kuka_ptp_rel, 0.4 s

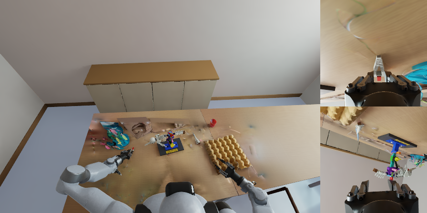R joints 64 -50 -112 111 -139 -22 44, 347 -338 214, 78 61 -12, -62 74 -26, 47. L joints -31 -29 119 -88 89 20 -3, 552 309 11, 69 -39 -61, 49 87 0, 23. Camera -54 53 1290, 66 -1 -75, -4 -100 -2

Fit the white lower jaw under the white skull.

R: GRIP(47.4)
L: PTP_REL {A1 -6.03, A2 3.43, A3 0.92, A4 -3.72, A5 1.87, A6 -3.99, A7 -1.17}
L: GRIP(0.0)
